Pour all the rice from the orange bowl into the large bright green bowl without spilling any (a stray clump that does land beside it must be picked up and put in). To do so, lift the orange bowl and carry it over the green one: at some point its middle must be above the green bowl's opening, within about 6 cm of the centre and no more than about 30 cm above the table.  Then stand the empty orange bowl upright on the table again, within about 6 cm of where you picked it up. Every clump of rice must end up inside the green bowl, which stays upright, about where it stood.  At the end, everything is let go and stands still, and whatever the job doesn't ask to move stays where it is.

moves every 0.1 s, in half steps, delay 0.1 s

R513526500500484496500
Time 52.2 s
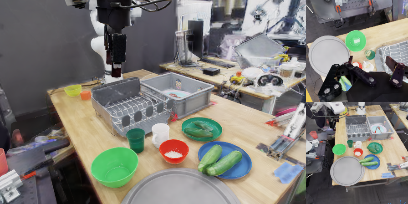C526 R471535366480598508467486593088e376443317

R530554500500468491500
R528552499500470491500
R534566500500464491500
R540572501501458489500
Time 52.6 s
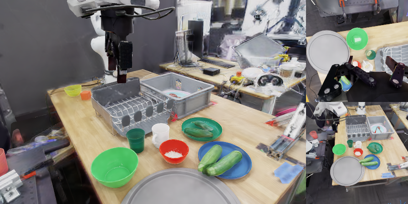C526 R473540366483598506456487589088e378443318

R547578500500450487491
R550584499501446485491
R550584499501444485487
R547584500501444485494
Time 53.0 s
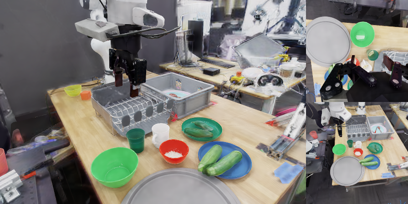C526 R479551366488599504436489576078e383443322

R546580499501444485488
R545578501501444485493
R543576500501442485488
R543574500500442482493
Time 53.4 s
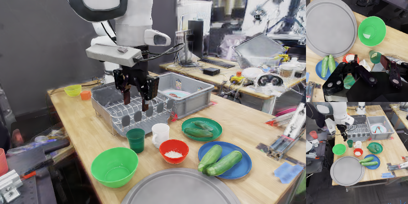C526 R485563366494600502417494556065e390444325

R542572502500442482486
R540570501500444482492
R538568502501444485487
R538566502501444485494
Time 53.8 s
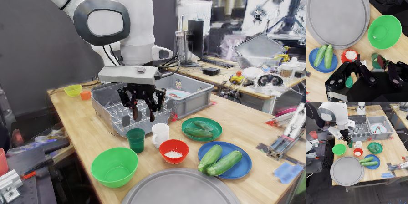C526 R490574367501600503405500530051e396445329

R537566504501444485490
R535564507502444483495
R533562506504444484492
R530562507504444484500
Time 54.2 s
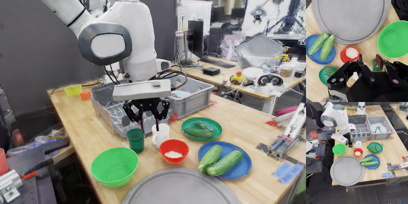C526 R494583367508600504400508502041e402447333

R528558508504446484495
R528558508504446484500
R528556508504446484500
R526552507504446484500
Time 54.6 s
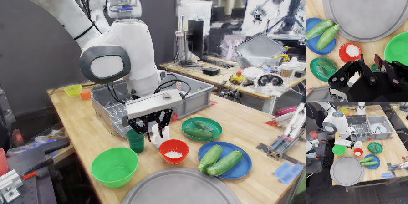C526 R497592368513599509404515475036e408450337

R520538504502462488500
R518532505501464489500
R517528507501466489500
R519524508504468488500
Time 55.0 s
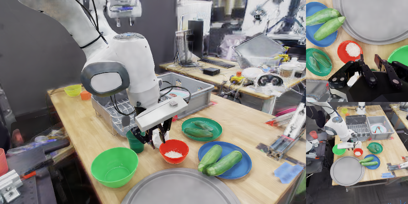C526 R499598369516598512413520455036e413453338

R518520505503476490500
R516518504502478492500
R516518504502478492500
R517518507503476490500
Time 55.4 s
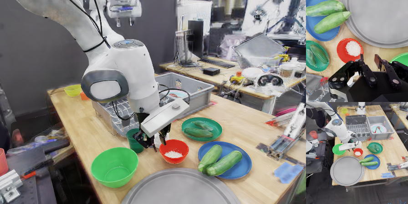C526 R500601369517597515420523444036e417455337

R519518508503476490500
R518518505502480492500
R516512504503486495500
R516506504503492495500
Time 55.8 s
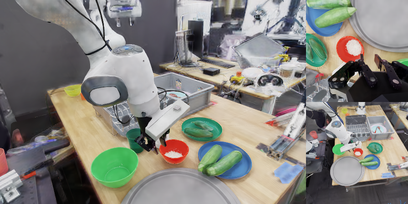C526 R500604370518597517428525436036e420456335

R515502506503496495500
R515500506
R515500506
R513500505
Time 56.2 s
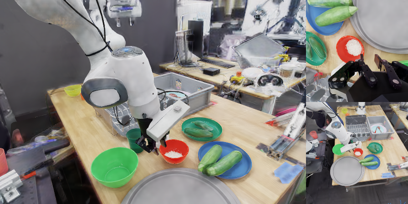C526 R500604370519597518429526434036e421457335

R512500502
R511502501
R506502501
hold
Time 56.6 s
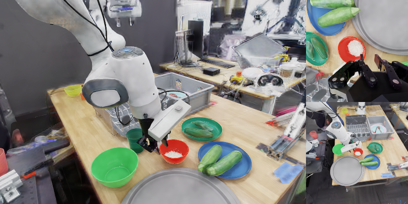C526 R502604370520596519430528434036e421457334

hold
hold
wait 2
R501526507
R506556514
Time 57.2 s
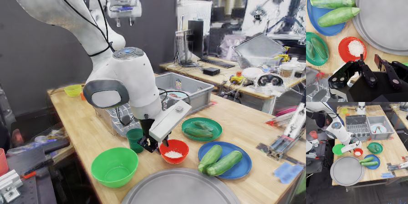C526 R502605370520596519430528434036e422458335

R507566517
R511576517
R516576517
R516558513
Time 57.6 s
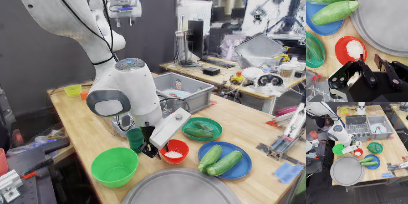C526 R502613372520596519430528434036e428462336

R514540512
R511520508
R508506506
R504500505
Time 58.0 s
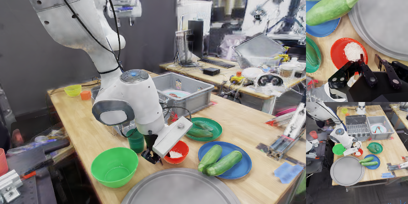C526 R504619373520596519429528435036e433467337

R503498504
hold
hold
R499500502500498500465
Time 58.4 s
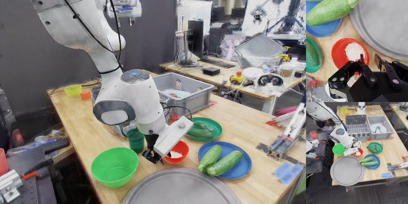C526 R504619373520596519430528435036e433468337

R499502502499500502465
R500502500499500502467
R498502499499502502477
R499502497499502502486
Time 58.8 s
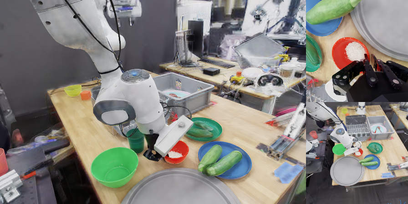C526 R504619374520596519430528434011e433468337

R499502497499502502495
R501474489499502502495
R505446482499502502495
R493416483498514508495
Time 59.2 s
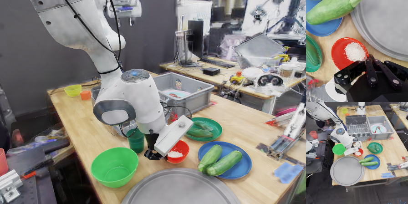C526 R505619374520596519430528434006e432467337

R478390486499526515495
R457382495496536520495
R437384503497542523495
R417400503496546525495
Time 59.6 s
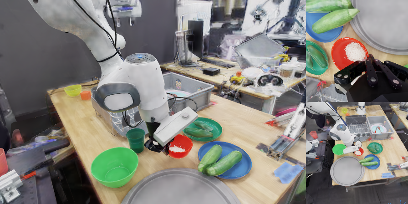C526 R505608372516598515421522443006e424460339

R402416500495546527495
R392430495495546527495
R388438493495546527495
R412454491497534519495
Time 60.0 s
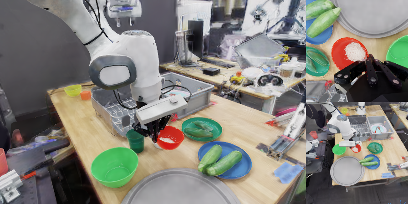C526 R495597374506599510408509463006e412453339

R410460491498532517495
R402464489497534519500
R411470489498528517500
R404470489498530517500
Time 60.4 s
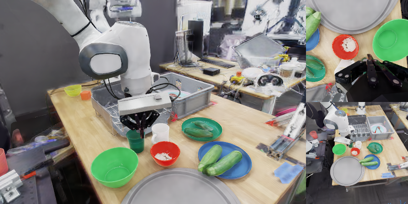C526 R484593374499600507402500480000e405449337

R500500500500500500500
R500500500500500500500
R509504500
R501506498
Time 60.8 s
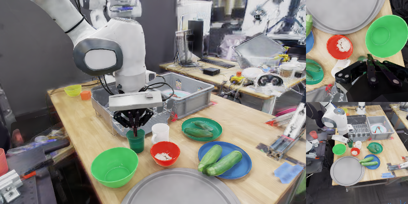C526 R480591374497600507401498486000e402448336

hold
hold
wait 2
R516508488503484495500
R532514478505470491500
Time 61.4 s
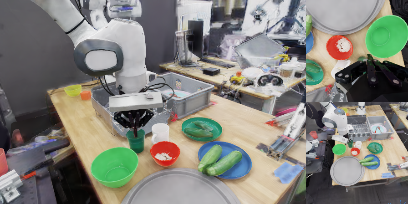C526 R480592374496600506401497485000e403448336

R543520471506460485514
R546526465508456484510
R543528466508454484517
R538528471508454484508
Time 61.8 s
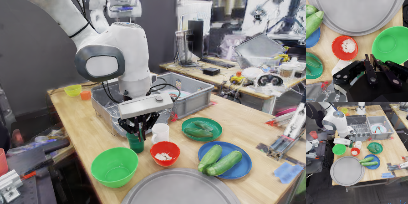C526 R486594370502600508406505466011e406449336

R532528478508454484517
R528528486508452484509
R524528490508452484513
R522526493508454484505
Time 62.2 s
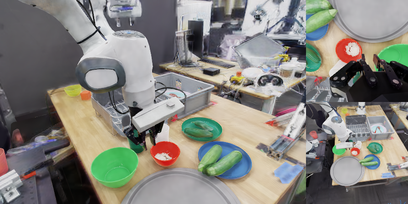C526 R492598366507599512417513445029e410451336

R514518496507466488505
R513516498507470488500
R511514501507470488500
R511514501507470488500
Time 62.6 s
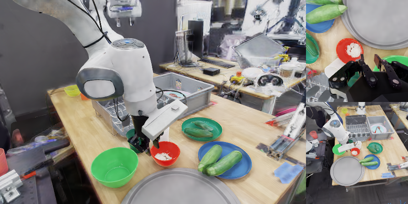C526 R494601365511598516430519431034e414453336

R508516502507470488500
R508518502507468488500
R507518504507468488500e534514457
R505512503505478491500e527510462
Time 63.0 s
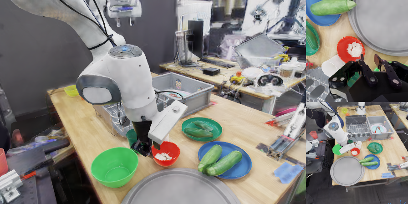C526 R495604365513597521443524422034e417454334

R504506500505488496500
R503502499502494496500
hold
R503496504
